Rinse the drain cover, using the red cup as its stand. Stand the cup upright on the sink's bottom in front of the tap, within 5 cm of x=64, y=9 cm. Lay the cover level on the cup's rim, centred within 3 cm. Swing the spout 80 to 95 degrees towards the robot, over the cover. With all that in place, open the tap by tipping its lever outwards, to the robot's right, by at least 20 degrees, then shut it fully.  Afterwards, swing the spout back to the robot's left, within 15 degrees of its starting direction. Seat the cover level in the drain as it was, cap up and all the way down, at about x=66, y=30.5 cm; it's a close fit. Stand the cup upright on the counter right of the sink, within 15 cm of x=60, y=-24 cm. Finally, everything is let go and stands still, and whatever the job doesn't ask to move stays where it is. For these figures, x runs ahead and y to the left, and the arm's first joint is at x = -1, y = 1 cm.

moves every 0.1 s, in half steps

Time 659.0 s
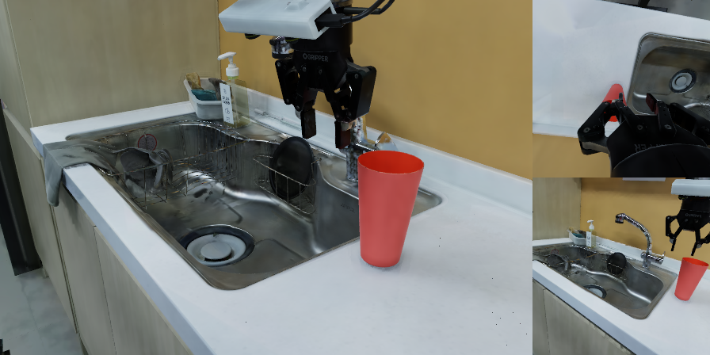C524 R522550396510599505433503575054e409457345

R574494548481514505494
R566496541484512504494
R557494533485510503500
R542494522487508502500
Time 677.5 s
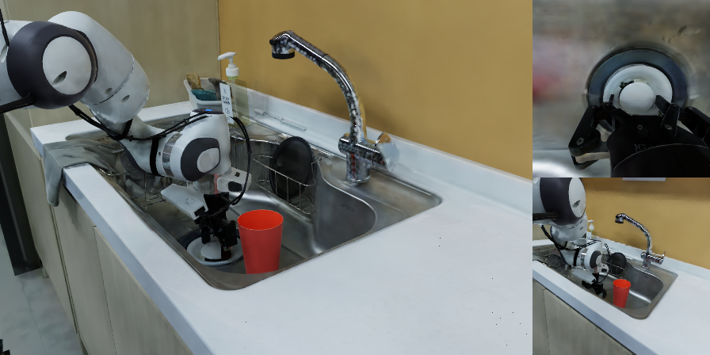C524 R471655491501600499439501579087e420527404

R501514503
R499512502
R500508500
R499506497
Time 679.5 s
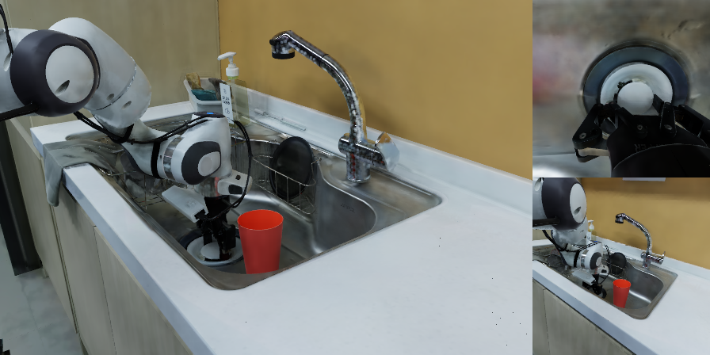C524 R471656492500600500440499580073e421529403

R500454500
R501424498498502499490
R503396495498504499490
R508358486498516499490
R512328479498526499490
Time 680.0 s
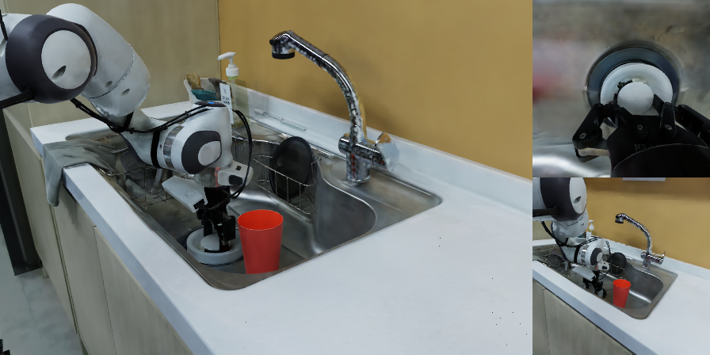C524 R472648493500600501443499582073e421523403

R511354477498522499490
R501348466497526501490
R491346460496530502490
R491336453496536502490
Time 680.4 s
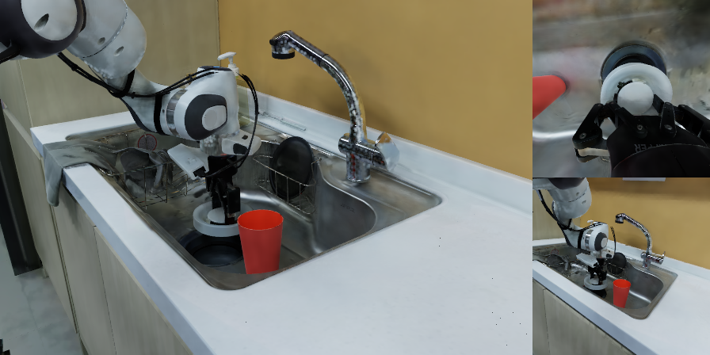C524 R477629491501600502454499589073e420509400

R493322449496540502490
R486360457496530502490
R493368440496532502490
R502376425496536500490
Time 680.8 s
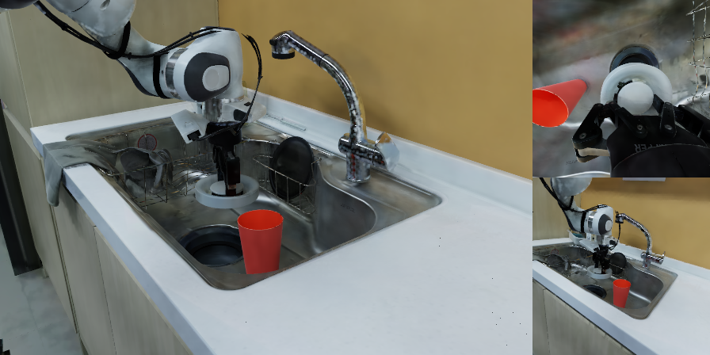C524 R480611486501600501470499595073e418496395

R513394410496538500490
R517408403496536500490
R515424402497534501490
R502442425499524502490
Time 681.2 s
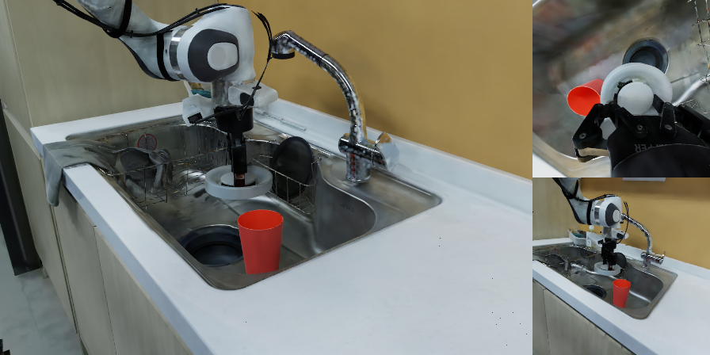C524 R488601474503600498487502599073e416487390

R501456427499522502490
R507464425499522502490
R516468417500526500490
R512470435502520501490
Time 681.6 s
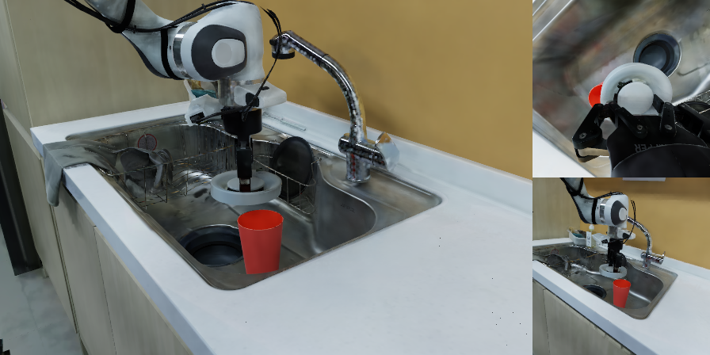C524 R492600463502600495497505600073e416483387

R515470435503520499490
R519472432504522498490
R518474437504520498490
R515486442504518498490
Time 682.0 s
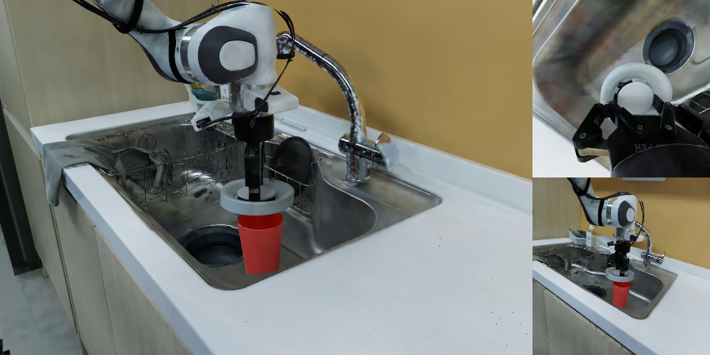C524 R498600452502600493507506600073e417481384

R511494453505516499490
R501494470505512499490
R493500484505508499490
R491504495505506499490
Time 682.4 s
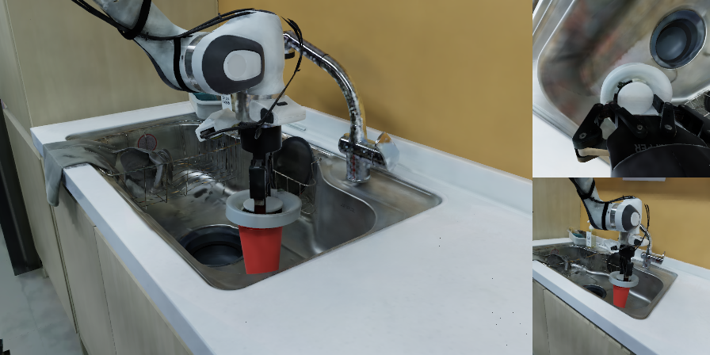C524 R500603446502600493512507599073e418480383

R490506501505504499490
R492504502505504499490
R494504506506504497490
R495504509506502497490
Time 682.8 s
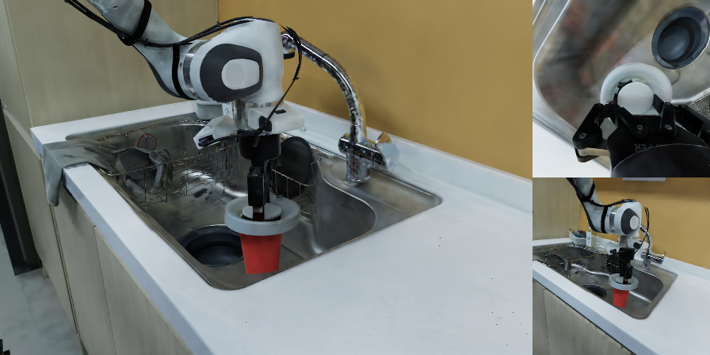C524 R500606445502600493513506599073e418481383

R495504509505502499490
R492506509
R493510508
R492510507
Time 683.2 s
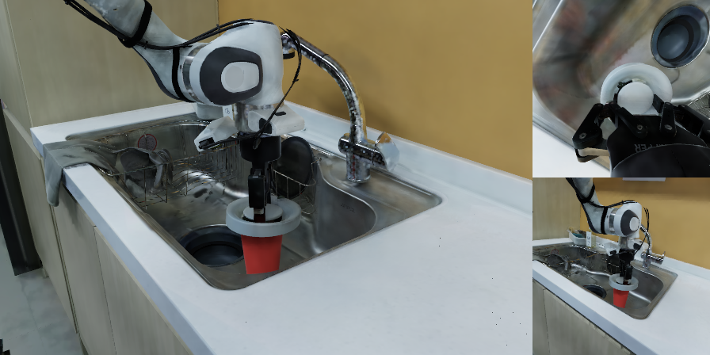C524 R500606446503600494513505599073e419481384

R490510506
R490510506
R490510506
R490510506
R490510506
R490510506
R490510506
R495498504503502499514
R499488502503502499508
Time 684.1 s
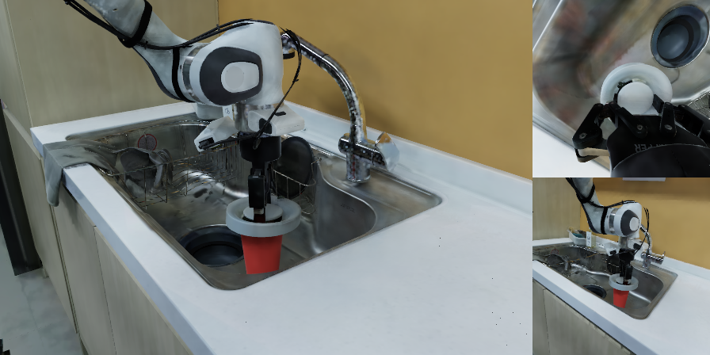C524 R500606446503600494513505599076e419481384

R501464503503502499514
R500438504503502499510
R501400522509510496505
R503368539515518495500
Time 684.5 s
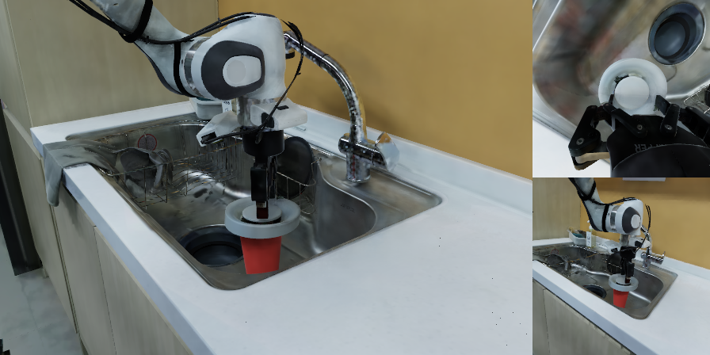C524 R503602447505600497516503599087e418480382

R502348559521528492500
R502344573527536490500
R498350582529540489500
R499356585530544488500
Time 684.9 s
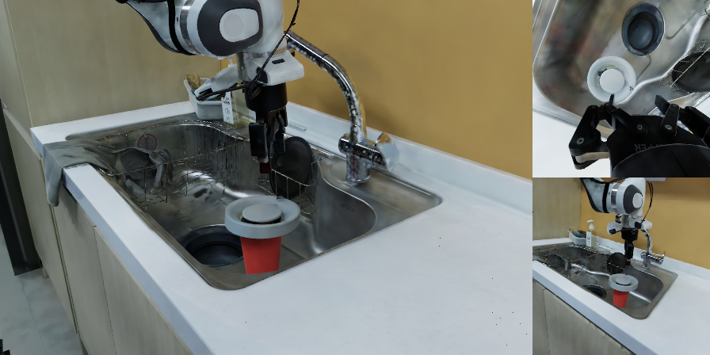C524 R506582458511599508532489594087e414474379

R504362588530544488495
R508364590533544487495
R511364592534544485494
R514364591534544485500
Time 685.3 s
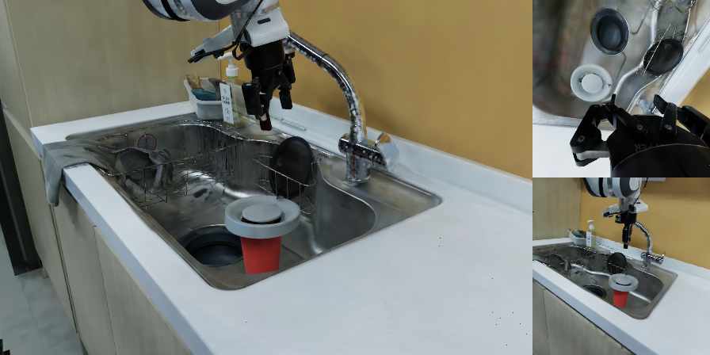C524 R508564470522596519550472582081e411472378

R514362591534544485500
R514362591534544485500
R514362591535546483500
R518362592533546482500
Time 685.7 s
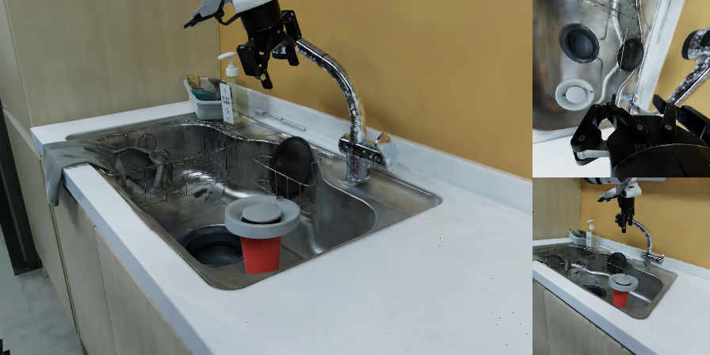C524 R511546483533590529564456563080e407472380

R523366592532546481495
R528370595530544480495
R542422591524536482500
R554472585518528485500
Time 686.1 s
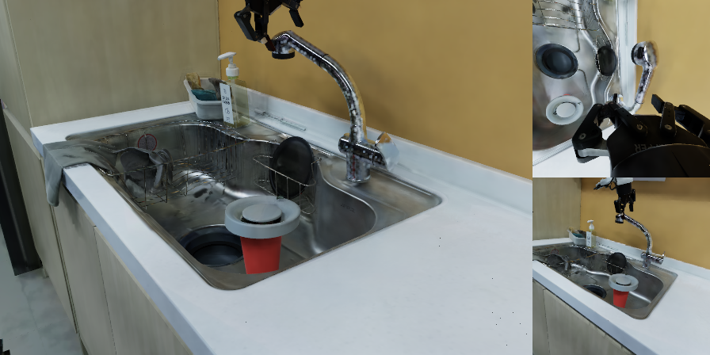C524 R514530495545583533572444542075e406475384

R556506570512520488500
R556526558508512491500
R551526548507506492500
R540518542507504495500
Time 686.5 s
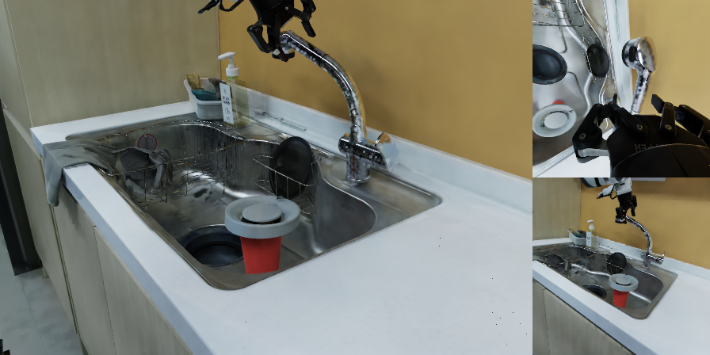C524 R521537501550581531572442537075e410484391

R525502536506502497500
R518494533508500498500
R511490532507500500500
R511490529507500500500
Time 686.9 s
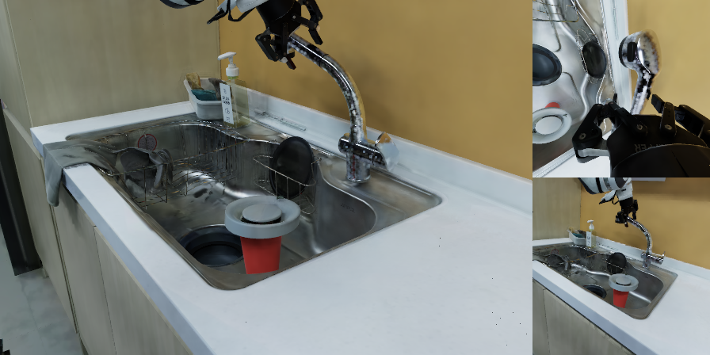C524 R525541503551580531572441536075e413489394

R509492528507500500500
R506494525506500501500
R503490523506500501500
R503490523506500501500
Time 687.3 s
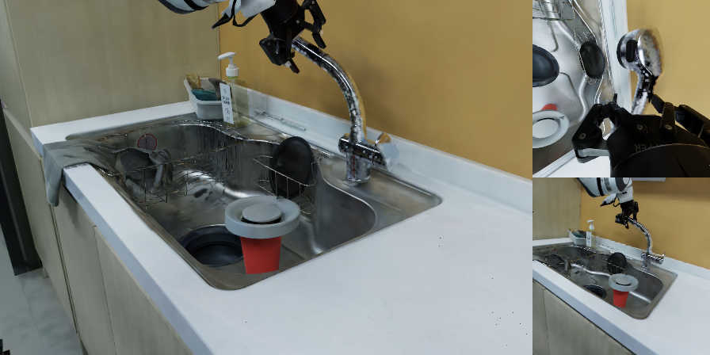C524 R526543504551580531572440536075e414492395

R503490523506500501500
R500488521506500501500
R498484520506500501460
R494480518506500501460
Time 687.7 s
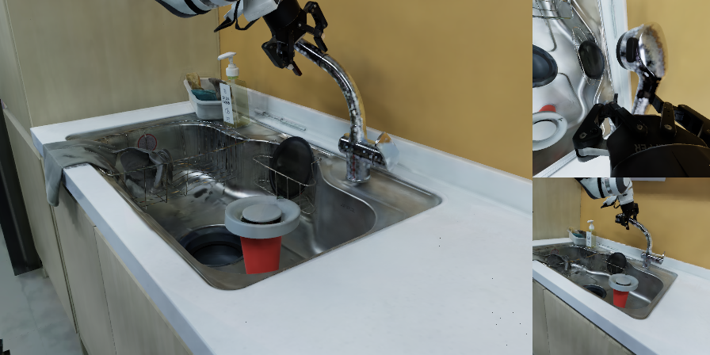C524 R527544505551580531572440536068e415494395

R493478517506500501460
R493478517506500501460
R493478517506500501460
R492482514506500501460
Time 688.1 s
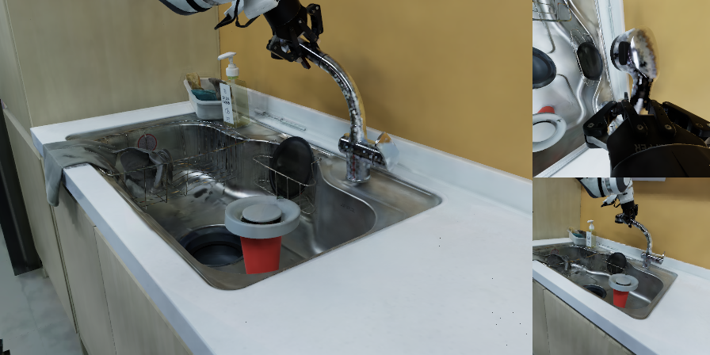C524 R528543506552579532571439535032e416494395

R491490511503498502466
R489494510502498501469
R489494510502498501469
R489494510502498501469
R489494510
R489494510
R489494510
R489494510
R489494510
R489494510
R489494510
R489494510
R489494510
R489494510
R489494510
R489494510
R487498499502490501490
R483502490502482501490
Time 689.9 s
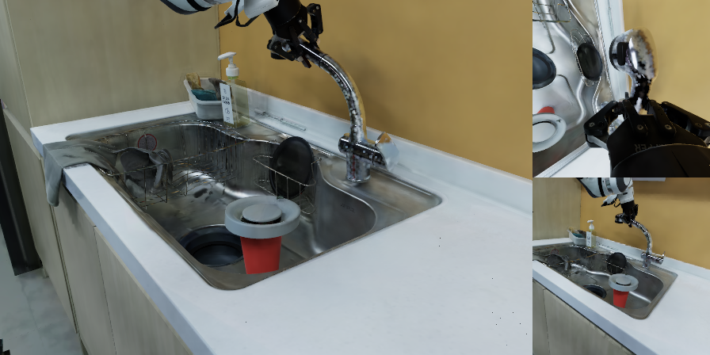C524 R528542506551579533571439535031e416493395

R469504477500468500490
R455506467497454498490
R445508452493444496490
R439508441492436493490
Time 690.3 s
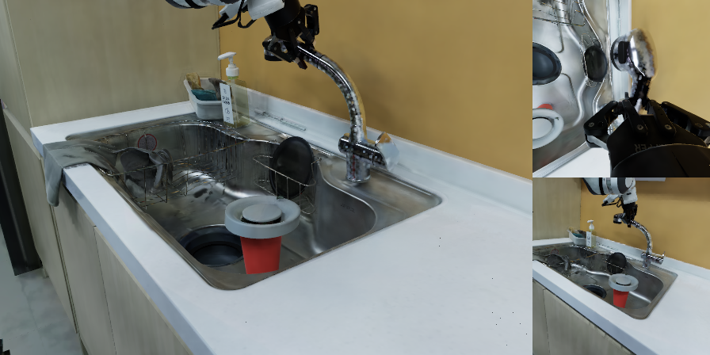C524 R524543504544580541566440545031e416487390

R438508431491434492490
R440508424492432490490
R445508417491432488490
R449508412492432486490
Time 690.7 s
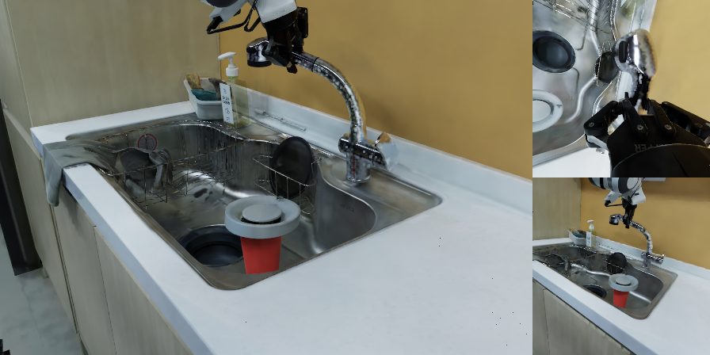C524 R517544497530581551550442564031e417477381

R457506410492434486490
R464506407492436486490
R470506404492436486490
R476506403492436486490
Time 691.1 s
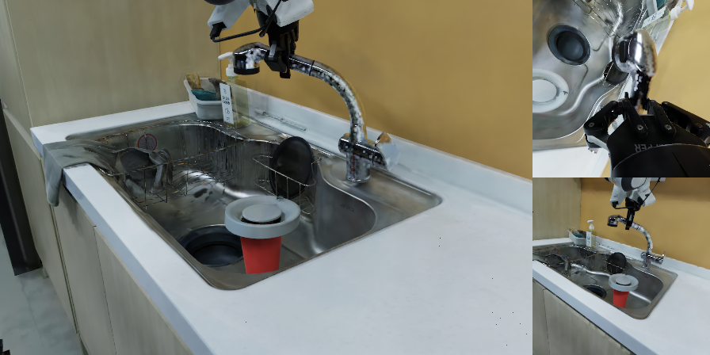C524 R513545488515581556529442576031e419471372

R484504400494436487490
R490504402494436487490
R499502402495438485490
R505502404496440486490
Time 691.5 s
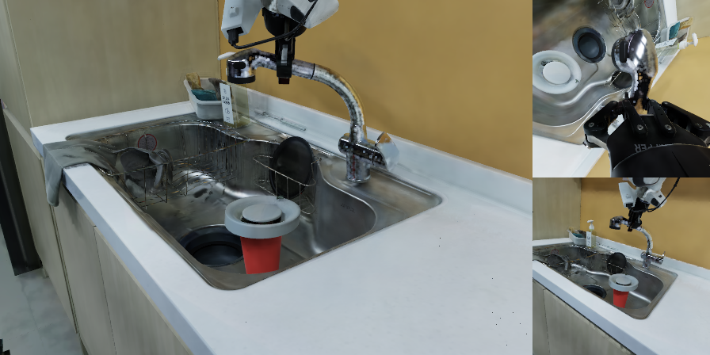C524 R511545477500582557503443582031e421469366

R512502408496440486490
R515500414495444488490
R517500431496456491490
R516500445495462493490
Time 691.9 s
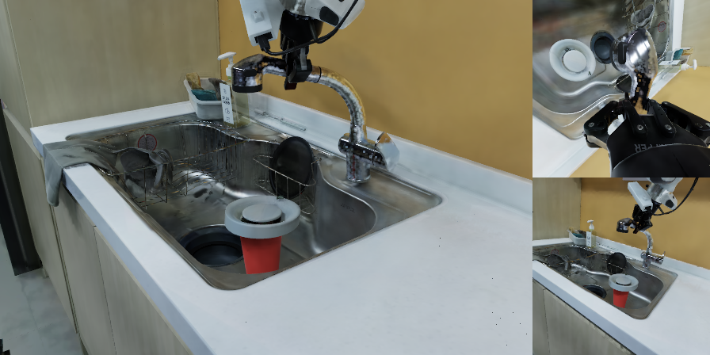C524 R512546467489583555482444581031e424469362

R516500454497466494490
R515500458497470494490
R515500462497472494490
R511500469497478494490
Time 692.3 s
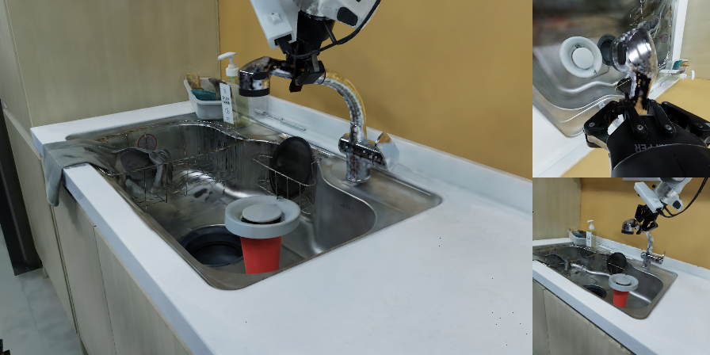C524 R514546463483583553472444578031e427471361

R513500470495478493490
R513500470494478494490
R514500469494476494490
R512500472495478493490
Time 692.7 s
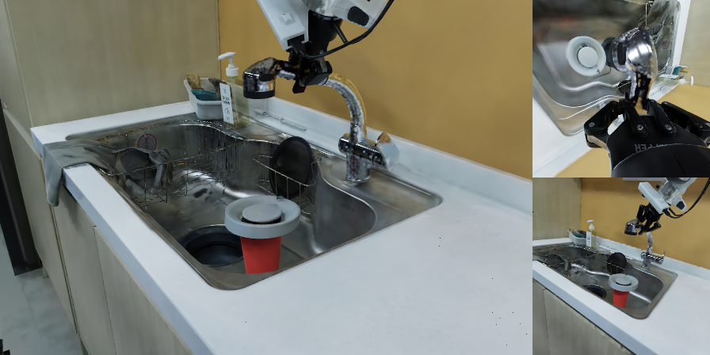C524 R515546461479583551466445576031e429472361

R510500478497484494490
R508500482497488494490
R506500485497490494490
R506498485497490494490
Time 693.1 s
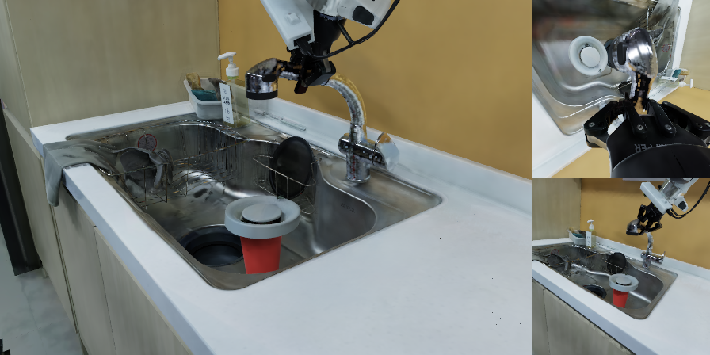C524 R515546460478583551464445575031e430473361

R505500487497492494490
R505500487497492494490
R504500489497494494490
R502498492498496496490
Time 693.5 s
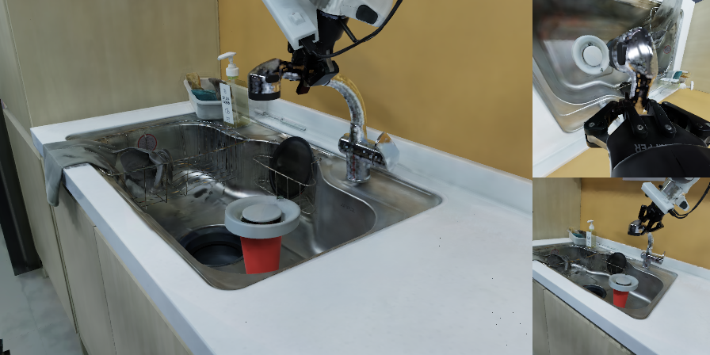C524 R516546459478584549461446574031e431473361

R500498496
hold
R498500499498500499529
R500500500500500500529
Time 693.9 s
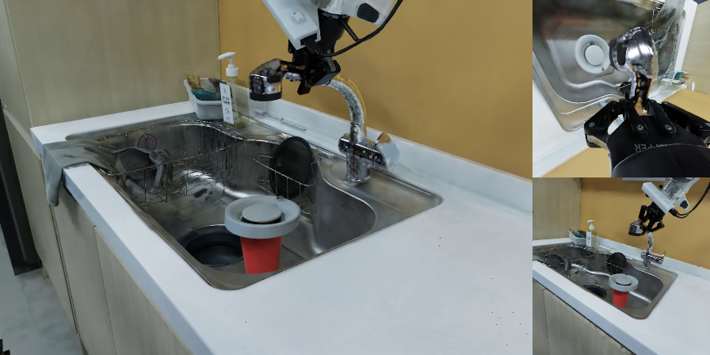C524 R517545458479585549459447574034e431473361

R504480489500500500529
R506466478498502503522
R520456458496502500513
R535450444494502494500
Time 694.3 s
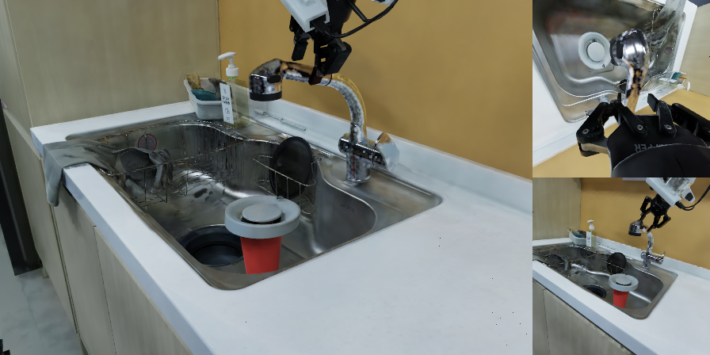C524 R520538456481585548455448573060e431473360

R556478447490498482500
R569508457488492472500
R576538473485490466495
R584556484485488461495
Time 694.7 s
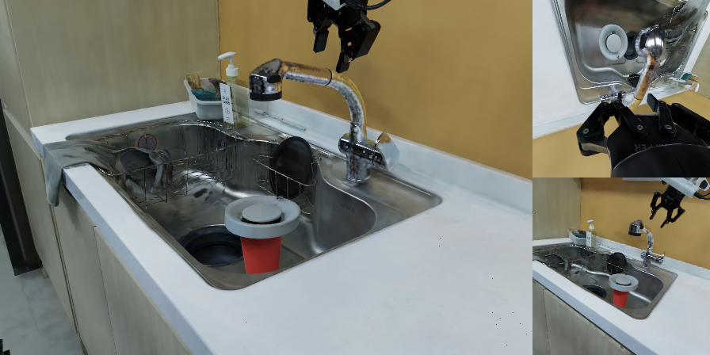C524 R530534448492590543443461572056e431473359

R592570493487488460494
R593576499487490460500
R572566503490494469500
R562576509493496477500
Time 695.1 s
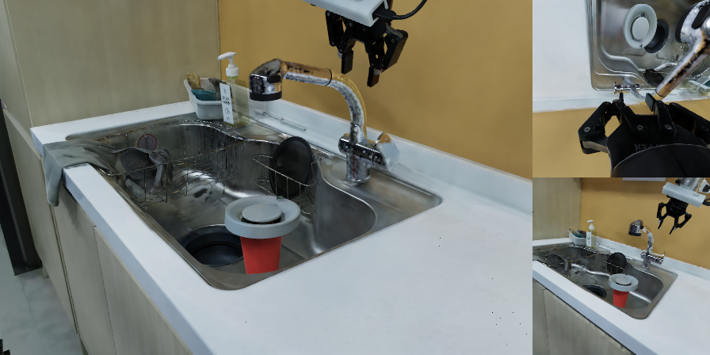C524 R542541446507593537432477569052e433476362

R556584512494498483500
R556596514496500484500
R553608520497502489500
R544614524500504493500
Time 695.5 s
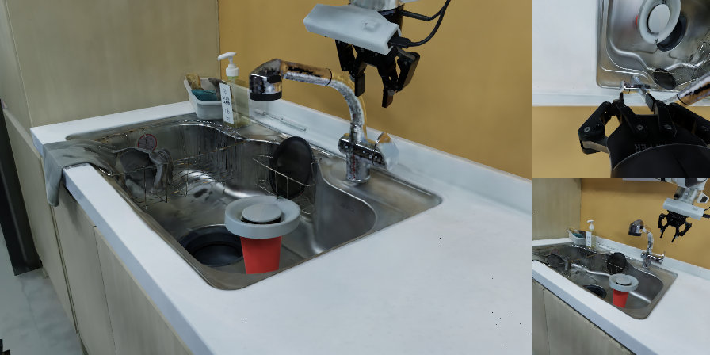C524 R548551447513593535428484568052e436480364

R537602524
R530594524
R525580524
R522570522
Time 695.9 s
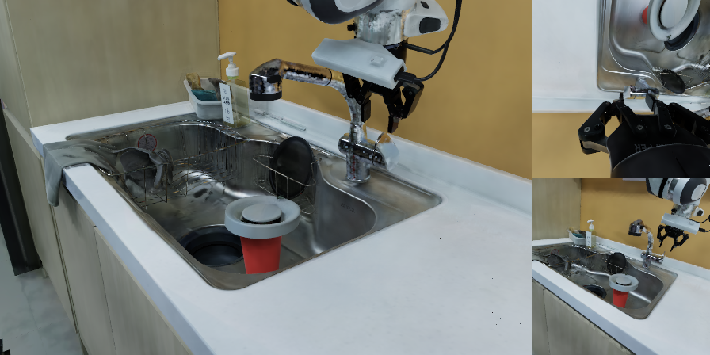C524 R552562449514593535428485568052e440486367

R517558519
R515552518
R513548517
R512546516
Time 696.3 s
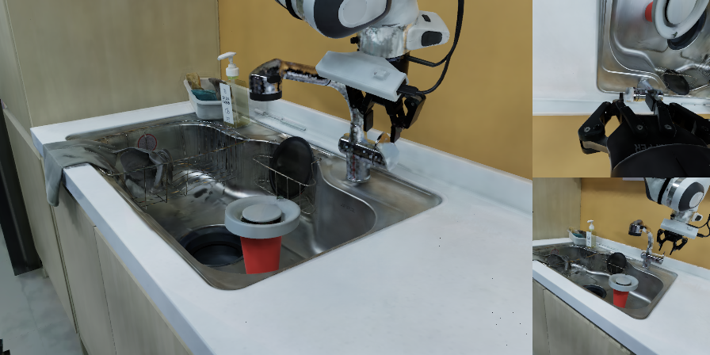C524 R554566450514593534428486568052e442490368

R510546515
R510546515
R510546515
R510544515
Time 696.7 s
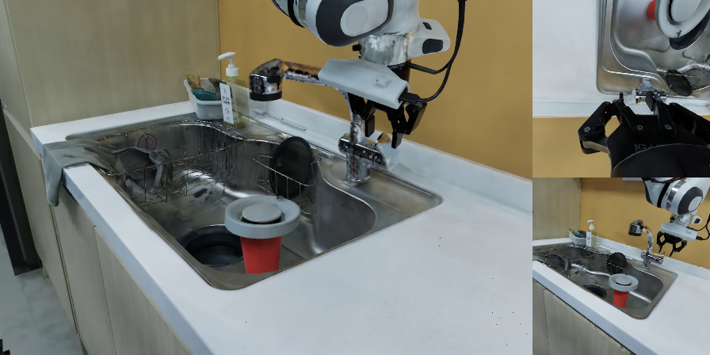C524 R555569451514593534428486568052e443492369

R508540514
R505534512
R503530511502506501500
R503526511502506501500
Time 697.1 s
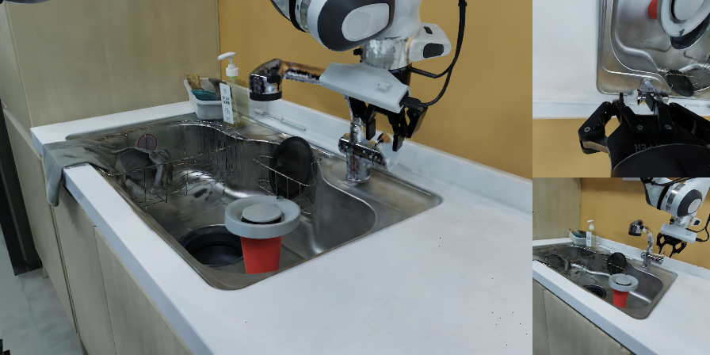C524 R555570451514593534428486568052e444493369

R501526510502506501500
R499528509502506501500
R499526509502506501500
R500518507502506501500
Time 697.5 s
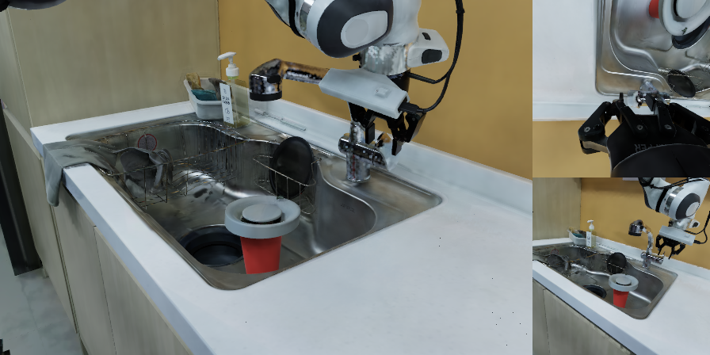C524 R555573452514593534428486568052e444494370

R501508503
hold
R500494500
R498494499
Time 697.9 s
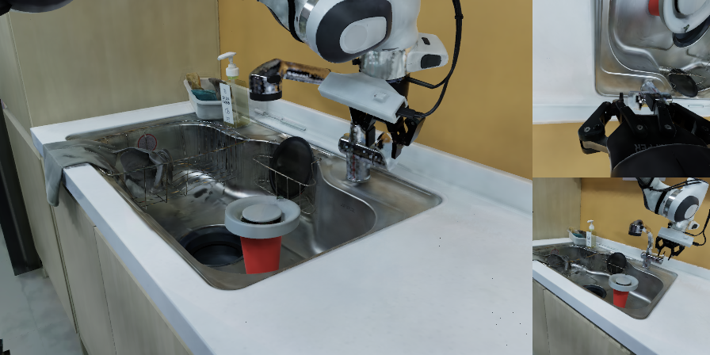C524 R556574453515593535429486569052e444495370

R498496499
R497496498
R497496498
R497498498
R497498498
R497498498
R497498498
R497498498
R497498498
R497500498
